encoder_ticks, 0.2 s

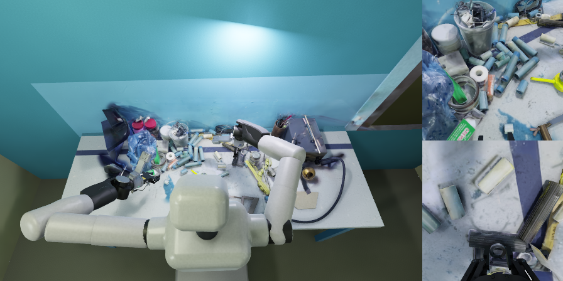R joints 90 25 -122 -65 48 44 47, 499 -162 51, 0 0 -100, 96 -27 0, 23. L joints 8 107 33 -127 -84 8 5, 350 288 125, 53 -31 -79, -50 -87 1, 37. Camera -146 -17 1268, 53 0 -85, -2 -100 -1
3072,2327,657,1303,2592,2545,2585,23,2143,3267,2422,600,1089,2139,2104,37

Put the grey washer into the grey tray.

3074,2370,669,1255,2610,2575,2553,0,2143,3267,2422,600,1089,2139,2104,37
